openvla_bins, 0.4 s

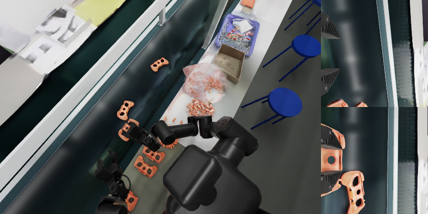R -216 135 956, -69 -20 70, 53 -80 29, 43. L -323 284 869, -55 -36 75, 73 -64 23, 59. Camera 1018, 0 -34 -94

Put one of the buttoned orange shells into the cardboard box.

143 104 131 128 132 139 66 128 128 128 128 128 128 141
